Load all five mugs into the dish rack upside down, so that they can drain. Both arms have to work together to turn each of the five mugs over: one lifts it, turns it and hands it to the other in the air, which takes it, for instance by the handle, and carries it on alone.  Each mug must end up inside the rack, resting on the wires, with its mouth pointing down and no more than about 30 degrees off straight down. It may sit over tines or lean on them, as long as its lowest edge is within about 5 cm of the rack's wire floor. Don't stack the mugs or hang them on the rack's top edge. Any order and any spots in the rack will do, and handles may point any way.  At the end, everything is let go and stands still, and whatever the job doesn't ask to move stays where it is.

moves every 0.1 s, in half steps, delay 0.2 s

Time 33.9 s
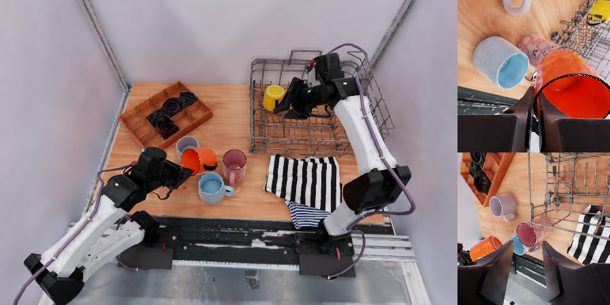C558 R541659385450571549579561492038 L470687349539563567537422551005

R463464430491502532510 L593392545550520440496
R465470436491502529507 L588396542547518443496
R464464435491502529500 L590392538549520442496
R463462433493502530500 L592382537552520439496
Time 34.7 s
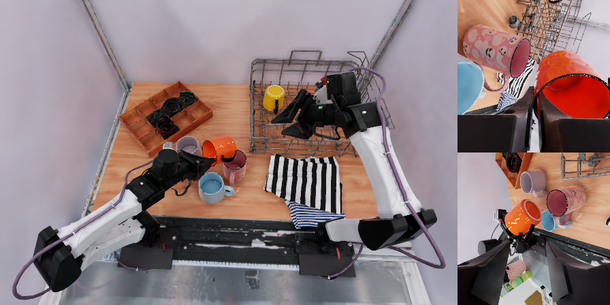C558 R535648363437560549560578483048 L488685359558536573519407532005

R470484470493500520500 L559364509551518445496
R463488467491502524500 L563364511553520441496
R461486471492502526500 L559368509553520441496
R462488476493502525500 L551370505552520442496
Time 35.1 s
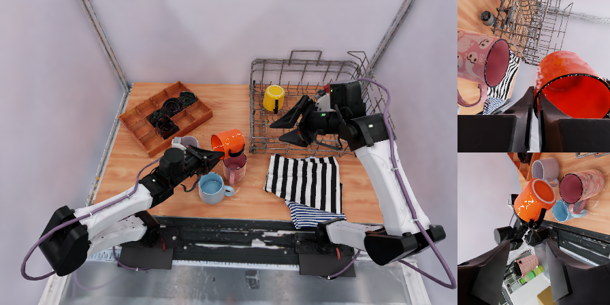C558 R532645356432555548552583479048 L496682364564522573509403522005

R466488488494502519500 L540364497551520445496
R470490497496502518500 L532360489551518448496
R475494503496502515500 L527364485548518450496
R478500507497502512500 L524372482546518454496
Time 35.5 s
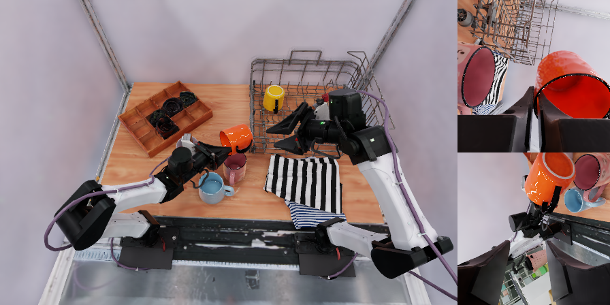C558 R528643351427549547543587475048 L502680368568510572499401514005

R478498504498502511500 L521382482542518456496
R478496504500500510500 L520382483541516457496
R479500505500500507500 L519380481540516460496
R483502510502502506500 L517376480539514461496
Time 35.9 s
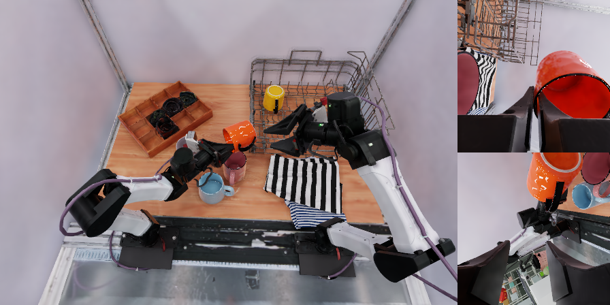C558 R526642350425546547537589472048 L505678369570501571492401509005

R485504513 L512376479538514464496
R488506514 L509376478537512465496
R491504514 L505382479535512467496
R492504513 L503388480533512468496
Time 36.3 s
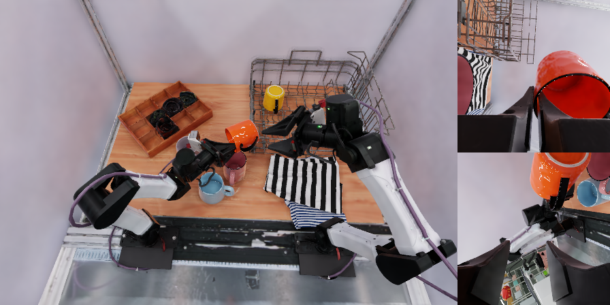C558 R525642349424545547535589471048 L507677369571497570489401506005

R491506512 L503392480532512469496
R493506510 L503394480531512472496
R494506509 L501400482530510473496
R496506508 L498414484525506477496
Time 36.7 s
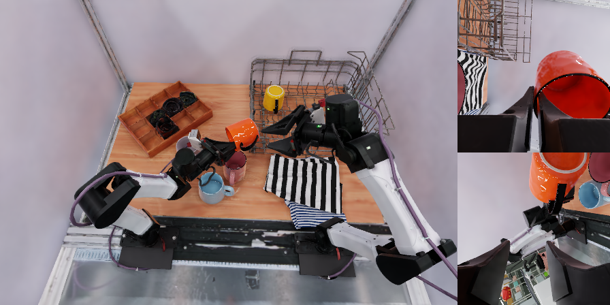C558 R524642350424544548534590473048 L508674369573492568486401504005

R498506507 L492434486520502480496
R498506504 L490452490517500485496
R498504501 L490462493513500488496
L492472496508498491496
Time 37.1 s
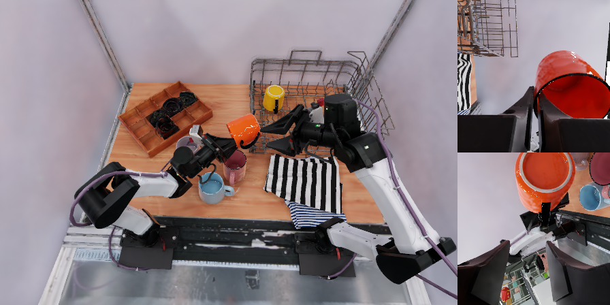C558 R524642351424544548534590473048 L509667367574482565479402497005

L493484498504498495496
L496494501
L498504504
L499510506
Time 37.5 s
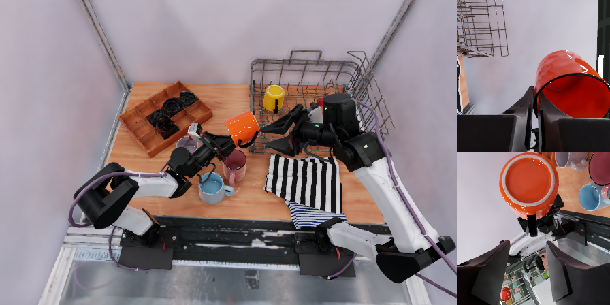C558 R524642351424544548535590473048 L508662366573476564475404492005

L499512506
L501512504
L501512504
L501512504
L501512504
L502512503
L501510502
L501508502
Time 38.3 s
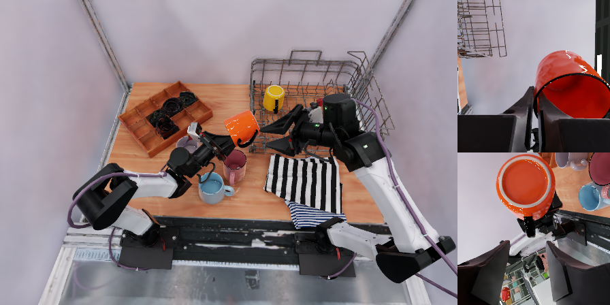C558 R524643351424544548535590473048 L508662366573476564475404492005

L501506502
L500504500
hold
hold
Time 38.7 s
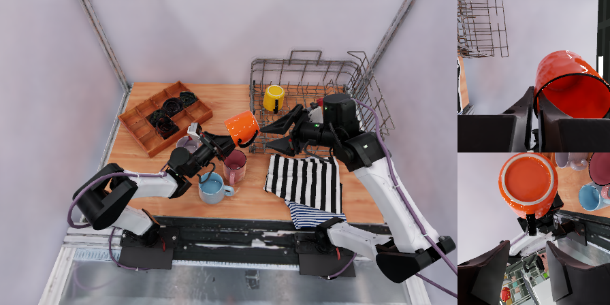C558 R524643351424544548535590473048 L508663367573477564476403493005

R497504502500498500500
R492510506500496500500
R476520515504492502500
R465528523507490502500
R465524523508490504500
R466512525509492506500
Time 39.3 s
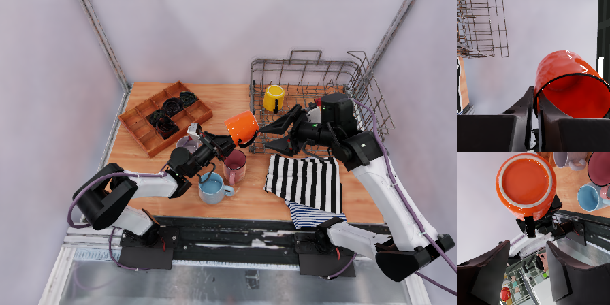C558 R522646352424545546536589472048 L508663367573477564476403493005

R469500523512492506500
R471500519512492506500
R473502517509494506500
R482502513509496506500
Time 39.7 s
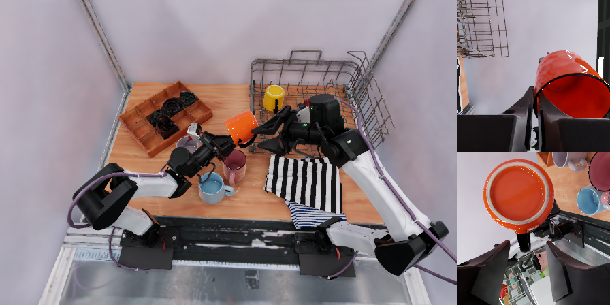C558 R517649355422544544536590475048 L508663367573477564476403493005

R484498512508496504500
R484498512508498504500
R482500513506498505500
R484500512505498504500
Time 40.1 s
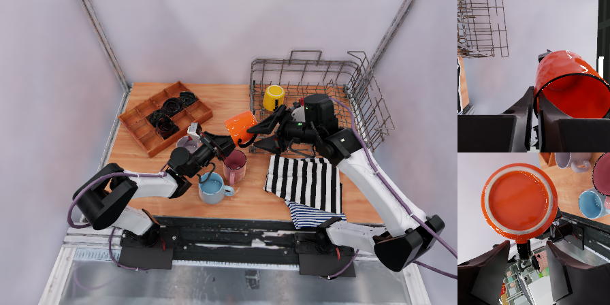C558 R515650356421543543536590477048 L508663367573477564476403493005

R488500514505500504500
R488500514
R490498510505502504500
R494498509
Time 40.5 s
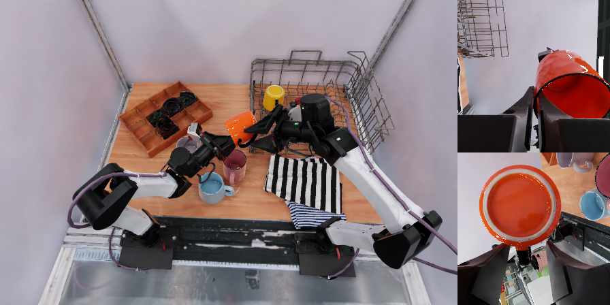C558 R513651357420542543536591478048 L508663367573477564476403493005

R496498508502502503460
R499496508502502503460
R500500507501502502465
R502502509501504502489 L504494495
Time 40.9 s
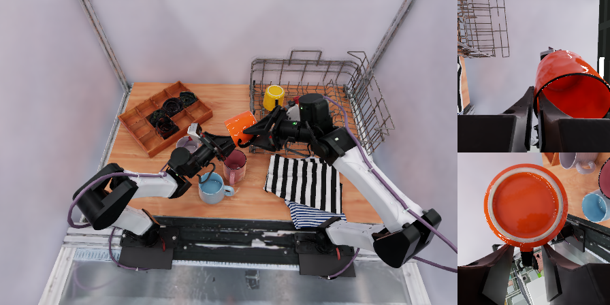C558 R512650357419541542536591479012 L507664368572478566476403494005

R500500507501504502489 L504494495
R500500507501504502489 L504494495
R500500507 L504494495
R500500507 L504492495
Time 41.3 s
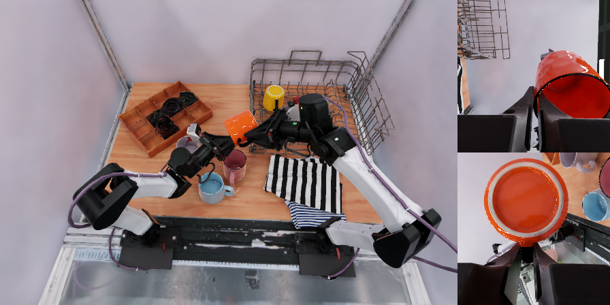C558 R512650357419541542535591479013 L507664368572478566476403494005

R500500507 L504494495
R500498507 L504492495
R500498507 L504492495
R500498507 L502492496
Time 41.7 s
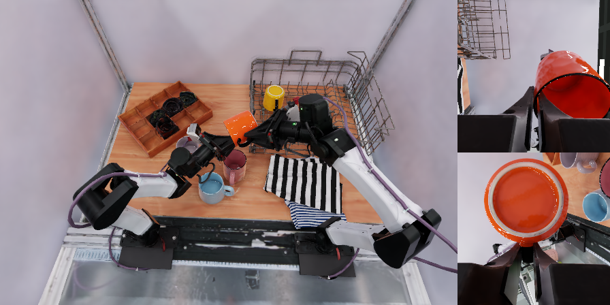C558 R512650357419541542535591479013 L507664368572479566476403494005

R499498506 L502492496
R499498506 L502492496
R499498506 L502492496
R502498506 L502492496
R502498506 L502492496
R501498504 L502494496
R501498504 L502492496
R501500502500500500490 L502494496504502499538
R502500499 L502494496504502499538
R506500498 L494498495503502500532
R508490487500492503490 L482524503494498509500
R526490495500490500490 L459534498494498522500
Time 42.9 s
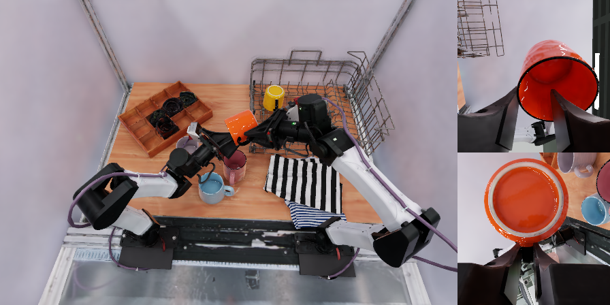C558 R512651359421541545535591477013 L508660365573473562473404490043

R542488506500490497490 L437544492493500535500
R559496529505490486490 L435554493493500548500
R568506544510492473490 L447564499490500557500
R545502514508484477490 L478594511480498557500
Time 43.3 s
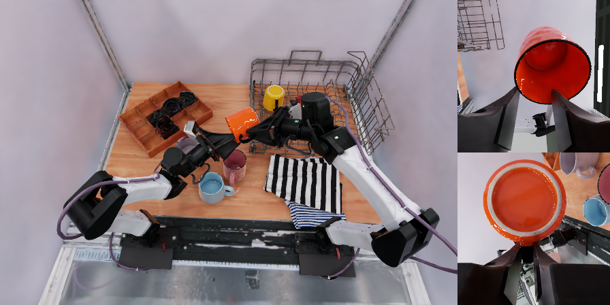C558 R517651364423542548535591477013 L501654361577471557476404485043

R534488505512476479490 L505630526468500564500
R531478505516474478490 L512640533464498566500
R538474521518474477490 L508632534466496565500
R544482532518476477490 L504622532470494564500
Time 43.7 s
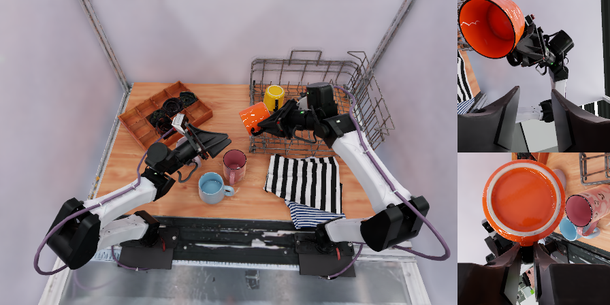C558 R525658374432554549549584475013 L500654358583480552490403480043

R544490530517476475490 L501616529473494565500
R544490530515476474490 L499618526475492563500
R526480508513478483490 L492614523475492553500
R526476511514478485490 L493620520473492555500
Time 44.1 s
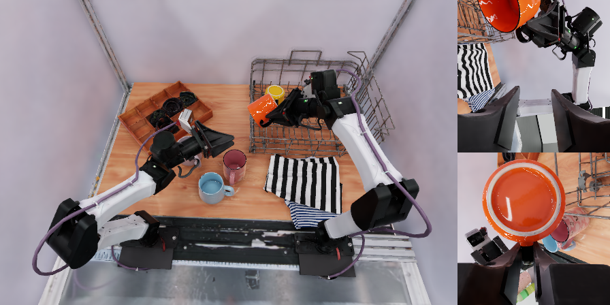C558 R534661385441562551563575480013 L503656360586496551507402479043

R530478513513478483490 L494622519473492557500
R538480531515478479490 L496616518474494562500
R527476520513480488490 L492606513476494552500
R527482517512482486490 L490612513476492555500
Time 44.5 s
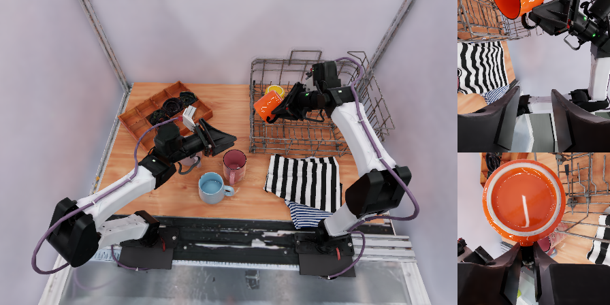C558 R540664393448568553573567485013 L504659361587508549521404479043

R527482517511480484490 L487618512476492558500
R533478535515480479490 L490616513478492564500
R525472524513482488490 L484608512479490555500
R528480524512482486490 L479610508480490557500
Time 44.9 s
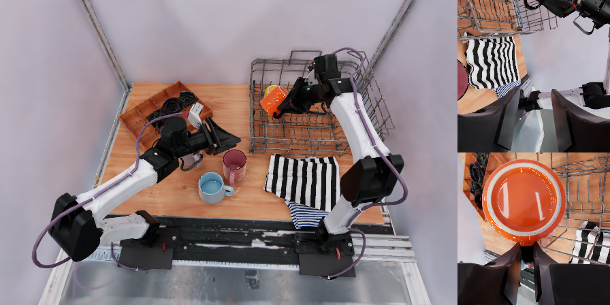C558 R546667402456572554581558488013 L507662361586519547533408478043

R529482523511482484490 L476614508480490560500
R534478539515482479490 L479612508480492564500
R523474525512484486490 L475606506480492557500
R528480524511484484490 L471608504481492559500
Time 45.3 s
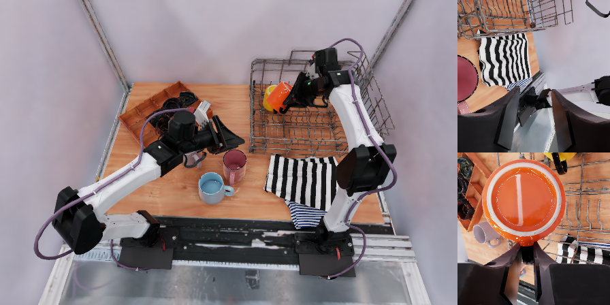C558 R552671411465575557588547491013 L509664362584530546544414476043

R529480526513482483490 L467610502481492561500
R536478543515482479490 L470608503482492566500
R527476530512484486490 L466602501481492559500
R528480531513484483490 L462606499482492560500
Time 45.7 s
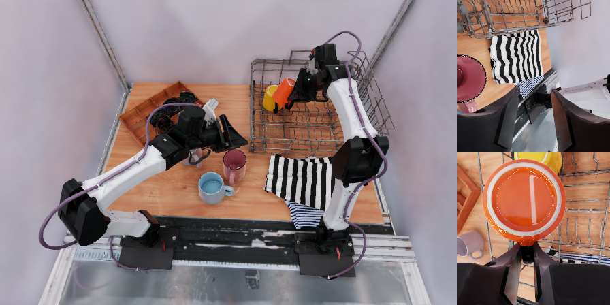C558 R558674419474576559593536494013 L512667363580541544555420475043

R530482530511484482490 L458608497482492563500
R533478545516484478490 L462606496483494567500
R540486555519484471490 L462608496486496575500
R545494554518484467490 L458610494486498582500
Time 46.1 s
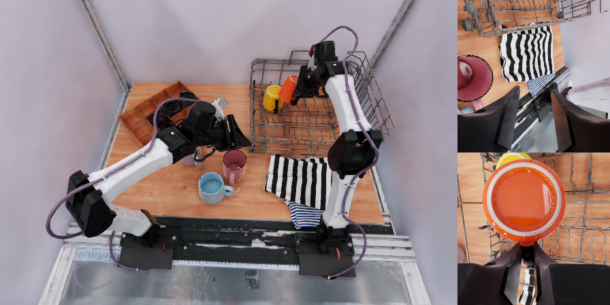C558 R564678427483577561597524496013 L514670363574551543565428474043

R530482540518484474490 L450606492486496575500
R523472538521484475490 L444608492487496580500
R519460536523486478490 L438608491487496584500
R510454530523486483490 L441608491489498590500
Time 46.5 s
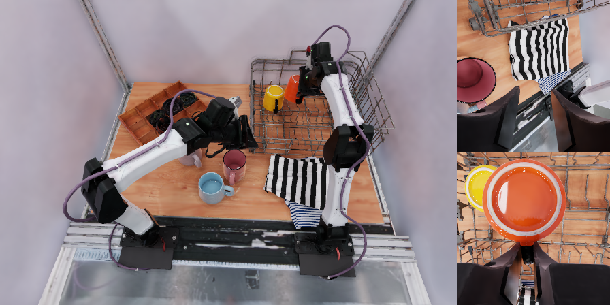C558 R571685434495579562600507499013 L518673363565564541575441470043

R499458523518486491490 L440612490490500594500
R491464512513486498490 L426618487490500594500
R485466503508486501490 L416612487491498589500
R483468500508486504490 L409602488491498582500
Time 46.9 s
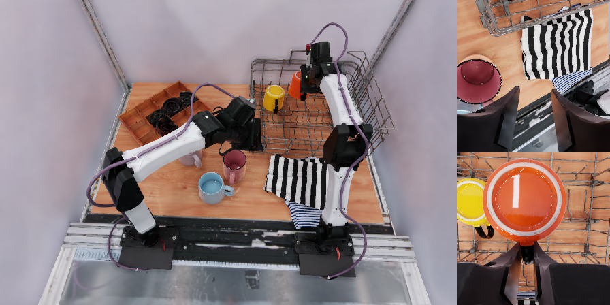C558 R575684438502575567600498499013 L523679364551576539585461466043

R482468499506486505490 L407584489491496572500
R482468499506486505490 L408574491493496568500
R480468497506486505490 L410570489493496565500
R480468497508488507490 L414570489494498566500
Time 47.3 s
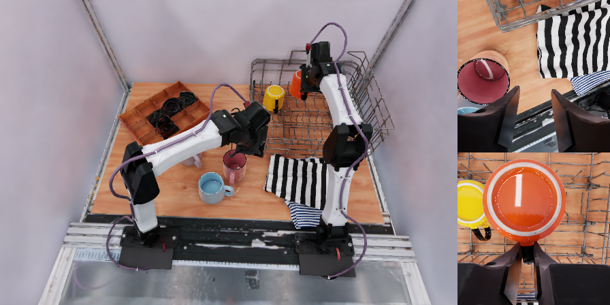C558 R575684438503574567600496500013 L523686363538584539590475465043

R486468498506492505490 L414568489492498563500
R490470497506496505490 L412564488493498558500
R496470498507498502490 L407558489492496553500
R499470498507500502490 L408550491492494550500
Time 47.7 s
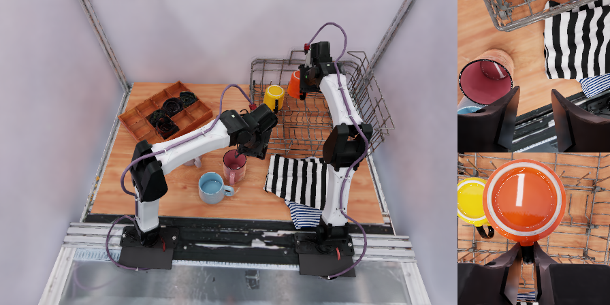C558 R573684438498574567600498505013 L523689363531587538591484463043

R500470497506500501490 L412550488493494548500
R500472497506502501490 L414548489492494546500
R502476499 L414548489492494546500
R502486496 L414548489492494546500
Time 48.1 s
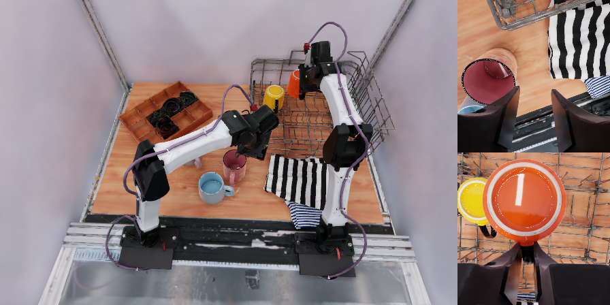C558 R573682439497573568600499505013 L523690363529587539592486463043

L414548489492494546500
R502508499 L419544488491496542500
R502514499 L428534486492496536500
R502514499 L439522485491498529500
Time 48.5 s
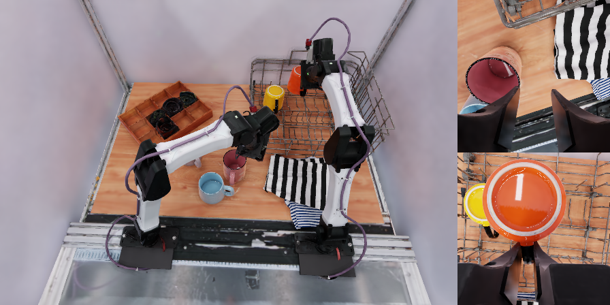C558 R573678438497571570600499505013 L520693364522589539593493464043

R502512499 L450518482492498523500
R502512499 L460516483490498517500
R502512499 L472514486492500513500
R500512500 L482510489493500508500
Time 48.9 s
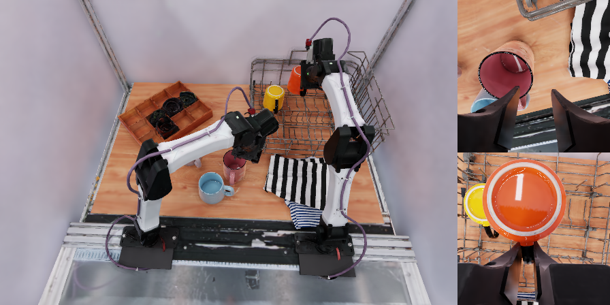C558 R573679438497571570600499505013 L515694363514591539593501464043

R500512500 L490506493
R500510500 L496504498
R501510502
R501510502 L504498502
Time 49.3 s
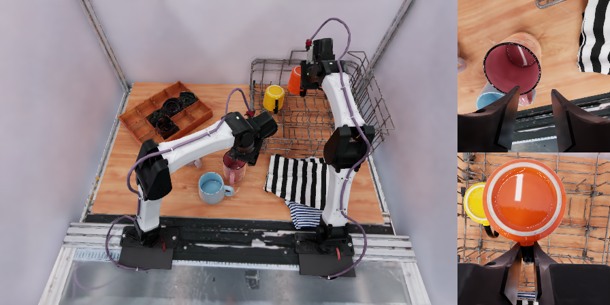C558 R573679438497572570600500505013 L512695361510593536593504464043

R501510502 L506498501
R501508502 L504498499
R501508502 L506498501
R501508502 L504498499
R500508503 L506496501
R500508503 L506496501
R500508503 L506496501
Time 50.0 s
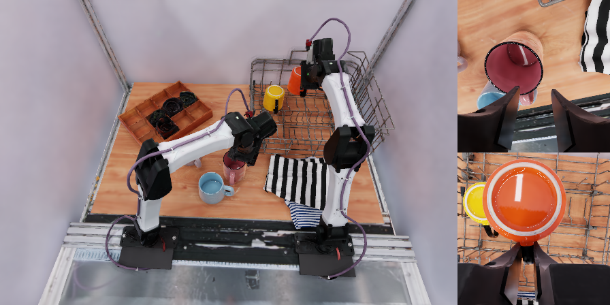C558 R573679438497572570600499505013 L512696361510593536593504464043

R501508502 L504496502
R501506502 L503496500
hold
hold
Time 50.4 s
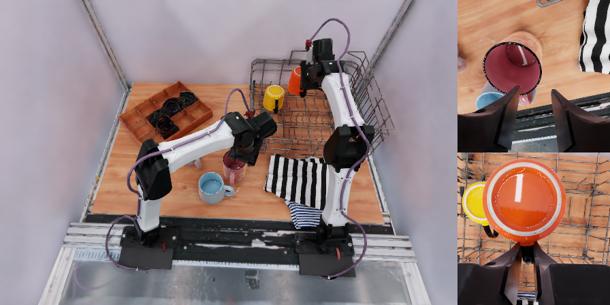C558 R573680438497572569600499505013 L512696361511593535593503464043

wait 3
R500518500 L502504503500498500500
R503536500 L505512506500496500500
R504568499498500497490 L512530513500490500500
R506580498496500495490 L516548518498486501500
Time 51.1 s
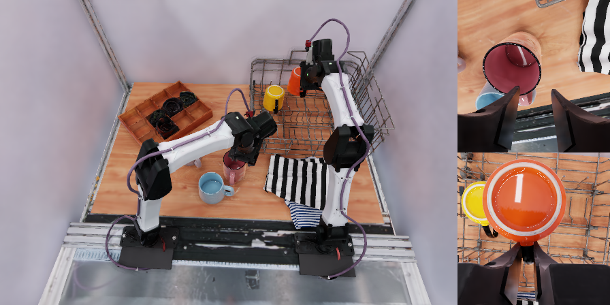C558 R573682438497573569600499505013 L512696361511593536593503464043

R506544501 L513552518498486501500
R504524509512500496490 L509564516498486504500
R503518515514498495490 L505564514498488504500
R503510510512498496490 L506548511498490501500
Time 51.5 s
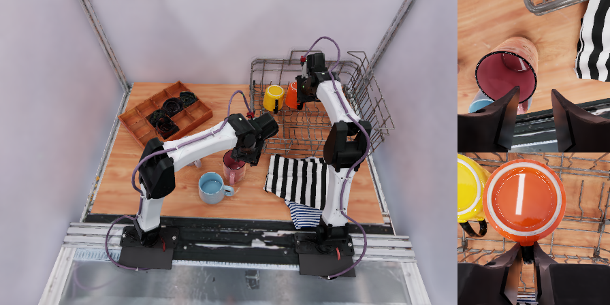C558 R573698436499578562600498504013 L514701363510593535594502467043

R503506508510498497490 L504544509501492502500
R503506510512498496490 L500538507501492502500
R502510506510498497490 L499534506501494502500
R501512502508498497490 L499528506501494502500
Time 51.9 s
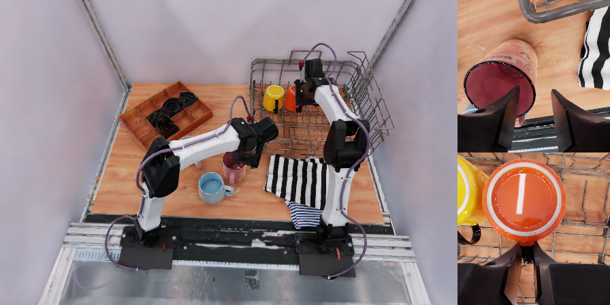C558 R574703438499577564600498504013 L515706364509593535595502469043

R504508502508498497490 L499524506501494502500
R502506503508498497490 L499520506501494502500
R503506498506498498490 L498520504500494503500
R502510493 L495518504500494503500
